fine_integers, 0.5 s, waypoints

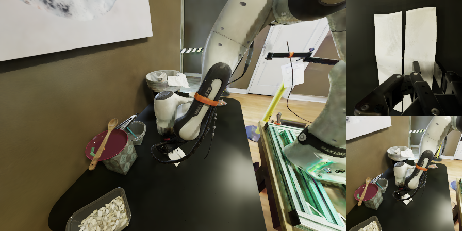R 572 130 31, 0 0 -100, 57 82 0, 27. Camera 384 477 572, 33 -73 -60, -92 -39 -3
57171,13029,3085,-9358,-29971,27,2679

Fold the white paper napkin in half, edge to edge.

57043,12940,10374,-9297,-29944,62,8778
